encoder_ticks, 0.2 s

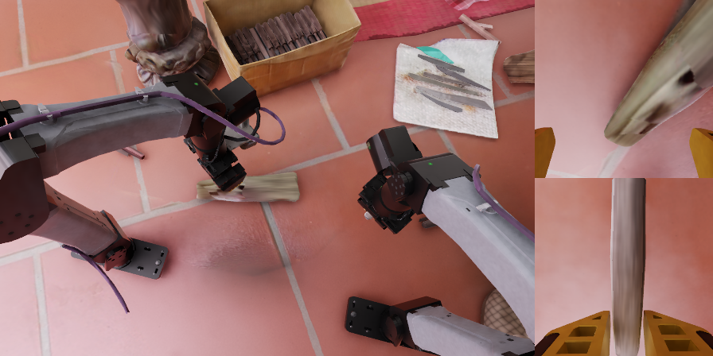R joints 28 80 51 -58 7 64, 212 -210 89, 10 -8 -99, -60 -80 1, 17. L joints -35 92 63 -60 0 1, 224 142 90, 1 -1 -100, -60 -80 0, 84. Camera -5 -6 709, 35 5 -94, 24 -97 3
2363,2958,2631,1384,2127,2778,17,1648,3094,2762,1363,2047,2065,84

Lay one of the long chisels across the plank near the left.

2617,2978,2642,1382,2177,2930,0,1758,2998,2693,1359,2037,1833,85
